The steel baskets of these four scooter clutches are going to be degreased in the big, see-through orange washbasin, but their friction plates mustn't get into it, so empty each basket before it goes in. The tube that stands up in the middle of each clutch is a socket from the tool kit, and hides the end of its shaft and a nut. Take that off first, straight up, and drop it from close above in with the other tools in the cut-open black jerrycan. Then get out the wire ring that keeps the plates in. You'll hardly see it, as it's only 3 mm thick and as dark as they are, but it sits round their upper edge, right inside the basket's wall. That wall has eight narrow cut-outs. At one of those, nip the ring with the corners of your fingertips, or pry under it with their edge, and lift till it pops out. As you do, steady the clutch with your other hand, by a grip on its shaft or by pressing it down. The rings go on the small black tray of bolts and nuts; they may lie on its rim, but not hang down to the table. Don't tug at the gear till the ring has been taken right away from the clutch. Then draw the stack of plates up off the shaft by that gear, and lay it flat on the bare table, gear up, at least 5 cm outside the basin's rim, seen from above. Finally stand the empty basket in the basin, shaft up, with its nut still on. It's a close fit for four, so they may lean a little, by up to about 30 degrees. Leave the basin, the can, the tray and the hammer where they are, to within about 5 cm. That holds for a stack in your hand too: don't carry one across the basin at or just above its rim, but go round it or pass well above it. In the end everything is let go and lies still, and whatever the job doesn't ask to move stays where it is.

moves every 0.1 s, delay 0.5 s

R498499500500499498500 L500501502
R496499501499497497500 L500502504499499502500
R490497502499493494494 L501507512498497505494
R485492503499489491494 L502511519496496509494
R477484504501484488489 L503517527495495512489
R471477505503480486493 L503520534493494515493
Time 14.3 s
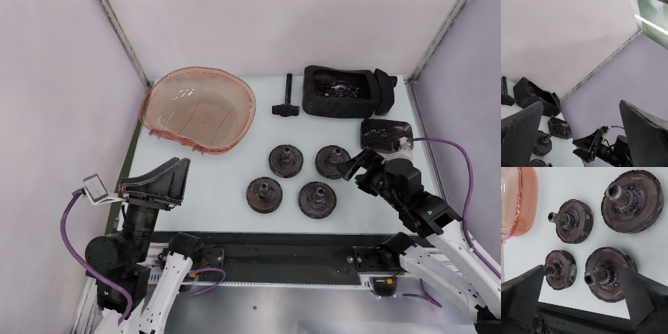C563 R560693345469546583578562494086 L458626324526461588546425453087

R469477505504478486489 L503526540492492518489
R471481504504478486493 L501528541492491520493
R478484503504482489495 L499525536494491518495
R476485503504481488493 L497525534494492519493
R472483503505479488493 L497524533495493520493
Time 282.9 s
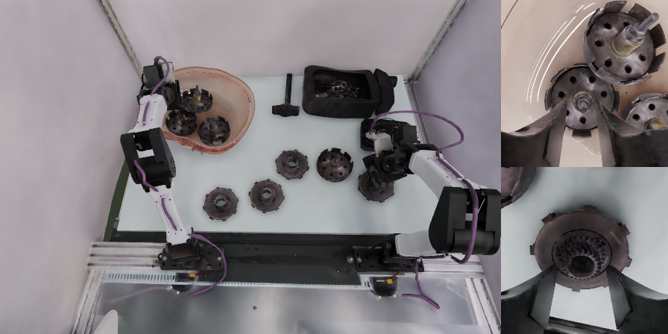C563 R597731352486594530592502539057 L415714430496571570600497509032

R506465501506508501507
R508469505510511502512
R510471510513514503511
R514466515518518504515
R514461521523519504507
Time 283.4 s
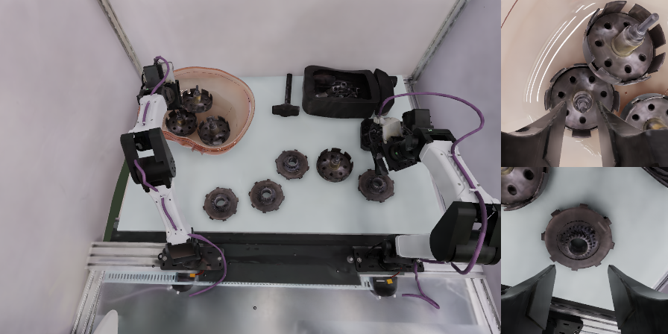C563 R598714354486593534592499538063 L415714430496571570599497510032

R513461524524519504506
R512465524522517504500
R511471522519515503500
R509481517513512502500
R508484514511510502500
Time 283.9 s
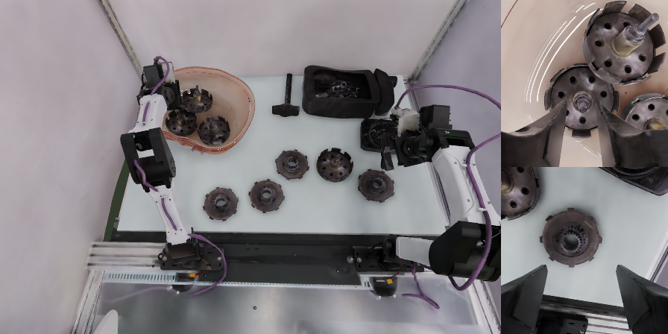C563 R601704356490587548597497525082 L415714430496571570599497510032

R509486512510510502500
R509487511510510501500
R509487511510509501500
R509488510509509501500
R508490509507507501500
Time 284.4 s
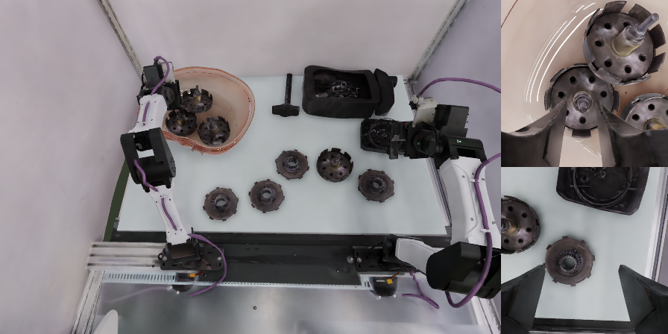C563 R604694362496575566599497510085 L415714430496571570599497510032

R508491509507508500500
R508490509507508500500
R507491508507507500500
R505493507506506500500
R505495506504505500500
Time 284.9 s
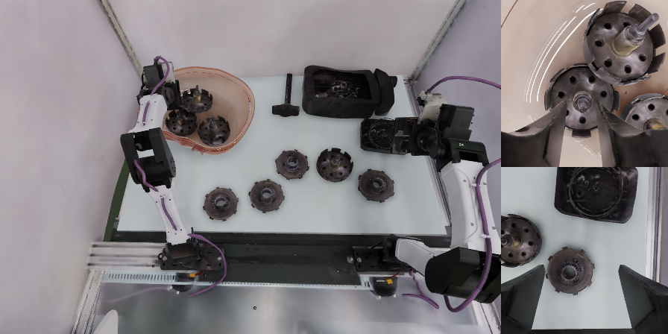C563 R605691364499569572600498503085 L415714430496571570599497510032

R504496505503504500500
R504497505503504500500
R504497505503503500500
R503497505503503500500
R502498503
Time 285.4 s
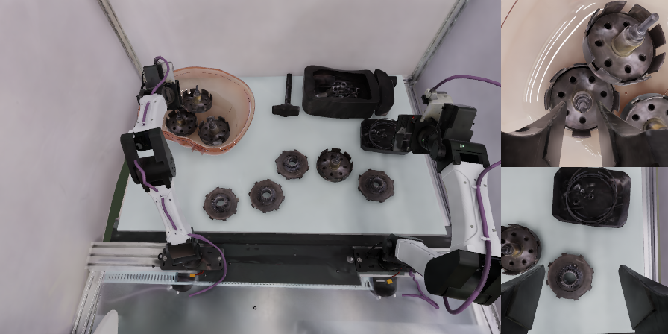C563 R606689366502566575600498499085 L415714430496571570599497510032

R502499502
hold
hold
hold
hold
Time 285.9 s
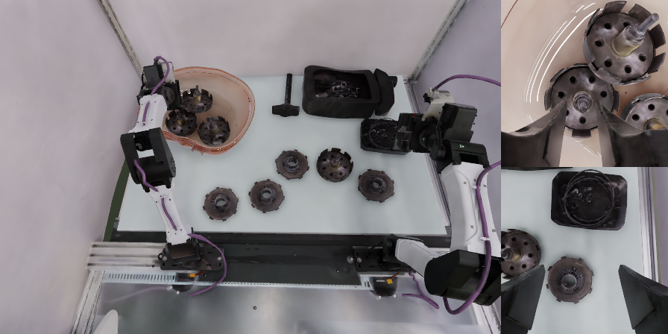C563 R607688367504564576600498496085 L415714430496571570599497510032

L500504500
L500509500
L501516499501500502500
L502524497
L502526495
L501519498501500503500
L501511501502500503500
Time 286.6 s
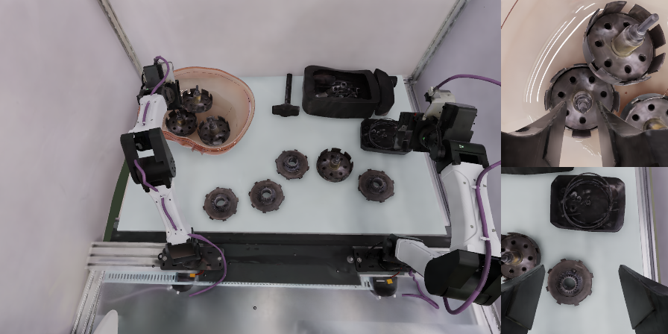C563 R607688367505564577600498495085 L415714431496571571599497510032

L501507501
L501504500
L500504499
L500505497
L501506496
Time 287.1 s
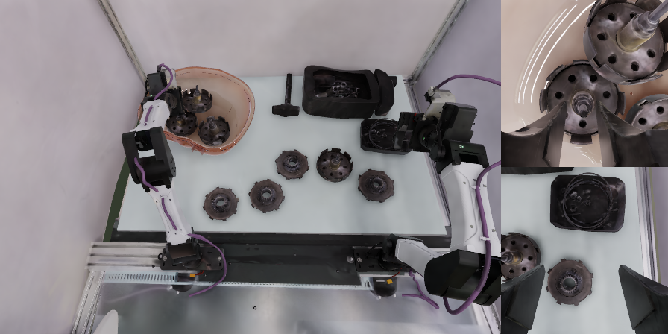C563 R607688367505564577600498495085 L415721430494571571599498510032

L501506496
L501505496498500501493
L501501498499500501493
L500500499500501501495
hold
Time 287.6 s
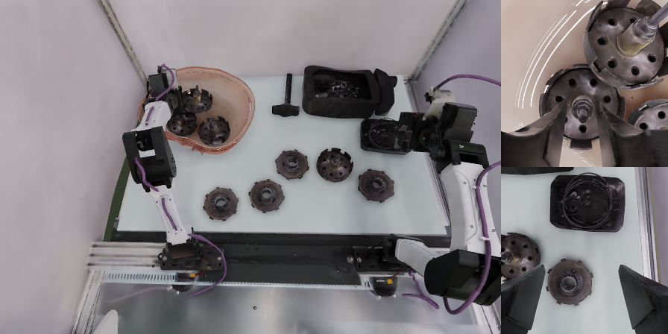C563 R607688367505564577600498495085 L415721431493569572599499510032

hold
L499498500
L499497501500500500474
L500497501500500499474
L500497501501500499484
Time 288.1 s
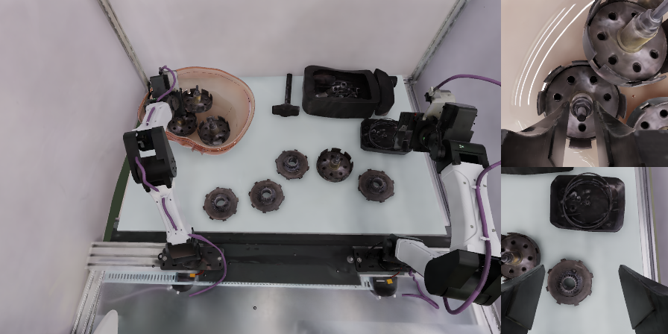C563 R607688367505564577600498495085 L415723430493570571599499510026

L500497501501500500492
L500497501500500500491
L500497501500500500491
L500497501
L500497501
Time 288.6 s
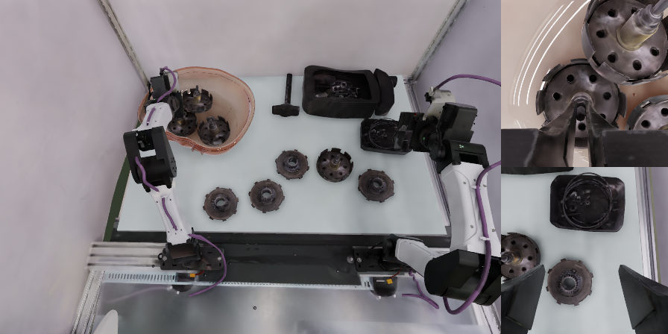C563 R607688367505564577600498495085 L415723429493570571600500510009

L499496500500500499491
L497494499500500498491
L495492495500499497491
L494490492499500496491
L492489488499500496491
L490488484499500496491
L490491485496499498491
L491493487494497499491
L492494489493496500491
L492495492493496500491
L492495495495497500491
L492495498497497500491
L492495499499497500491
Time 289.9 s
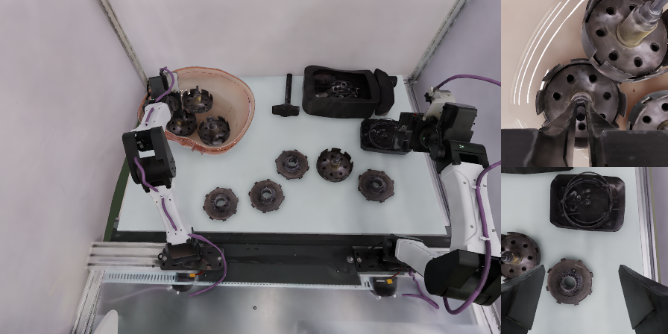C563 R607688367505564577600498495085 L415723428496571570600499507009

L492495499499497500491
L492495499500496500523
L492495499500497500523
L492495499500497501521
L496500498
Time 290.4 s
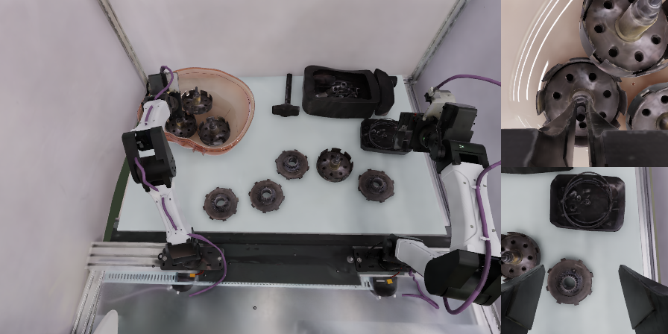C563 R607688367505564577600498495085 L415723426496575566600499507009

L500504497
L503504497
L503504497
L503499498
L503494498
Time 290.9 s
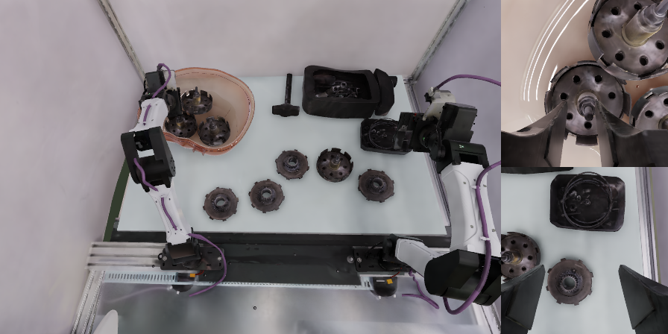C563 R607688367505564577600498495085 L413721427494575566600500509031

L506484497
L510474498500502499500
L521470498502504499500
L530471497504505499500
L542479495505507499500
L550489494504508498500
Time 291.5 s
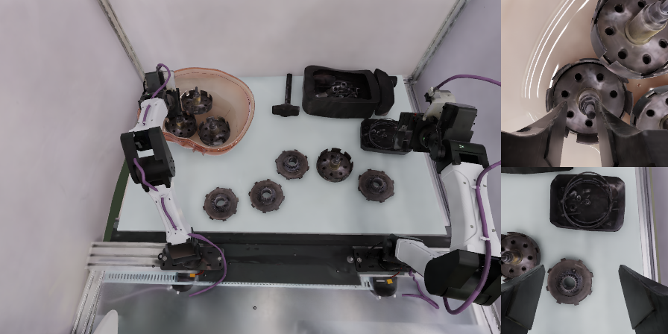C563 R607688367505564577600498495085 L413721426493576565599500510031

L551500491503508498500
L548504494503508498500
L543502496505507498500
L538498499506506498500
L533495501507505498500
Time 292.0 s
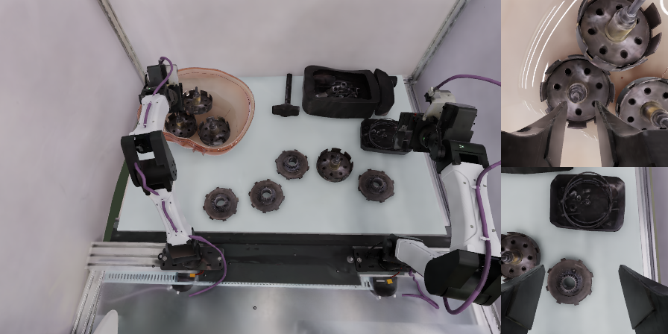C563 R607688367505564577600498495085 L420713424496575566600499506031

L527494502506504499500
L523496502506504499500
L519497502505503499500
L517499502504503499500
L515498503504502499500
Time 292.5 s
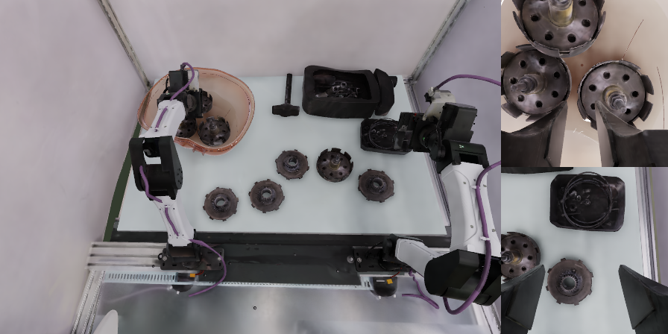C563 R607688367505564577600498495085 L437714420504575566600497497031

L513498503504502499500
L513498501504502499500
L514498501504503499500
L513498501504503499500
L511497503504502499500
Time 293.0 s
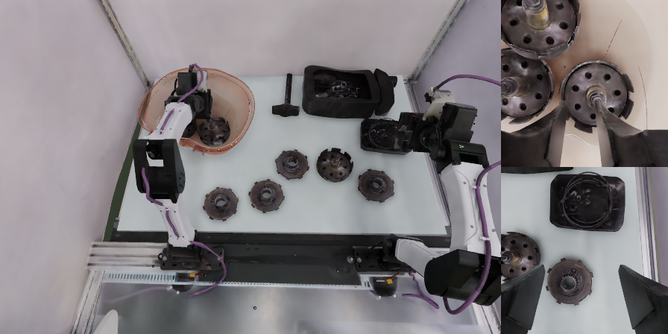C563 R607688367505564577600498495085 L444714420507573567600497493031

L508498503503502499500
L506498503503501499500
L506498503503501500500
L506498503503501500500
L505498503
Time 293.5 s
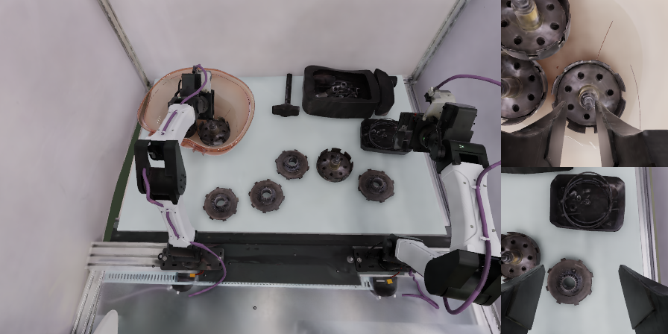C563 R607688367505564577600498495085 L447714419508573568600496492031

L503499502
L501499501
hold
hold
hold
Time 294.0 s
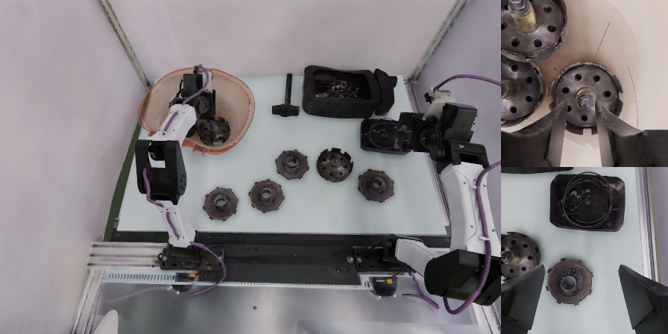C563 R607688367505564577600498495085 L449713419509572569600496491031

hold
hold
L500506499
L500511499500500499500
L500518498501500498500
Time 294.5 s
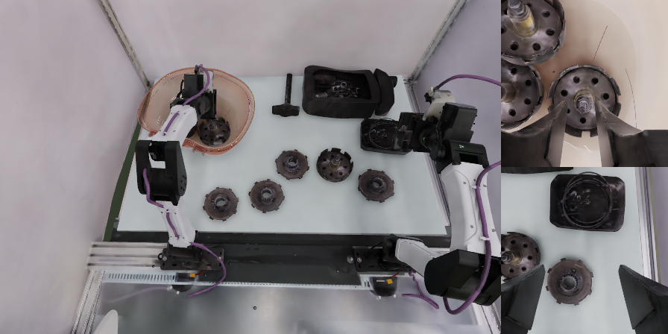C563 R607688367505564577600498495085 L449713420509571570599497490031

L501522499
L501520501502501497500
L501515504503501497500
L501509505503501497500
L503507505502501498500
L503505504
L502504503
L502505501
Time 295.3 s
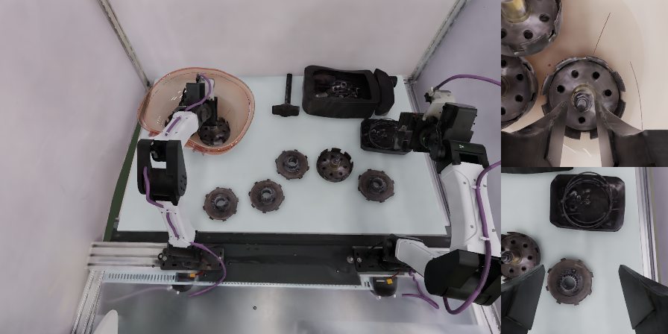C563 R607688367505564577600498495085 L449720418509571570600496491031

L501506501
L502506500
L501506500499501498495
L501507500499501499495
L500507500
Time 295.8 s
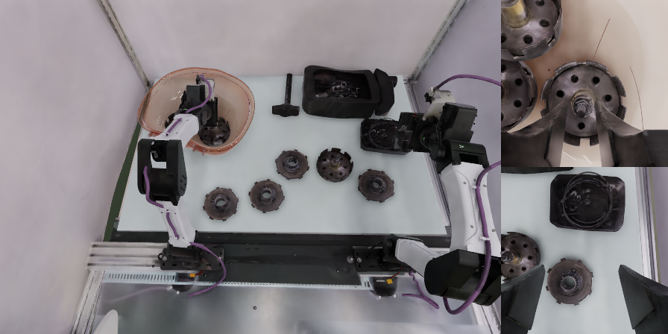C563 R607688367505564577600498495085 L449721419509569572600496491031

L498506499
L498506499
L498505499
L498504500499499500473
L498502500499499500473
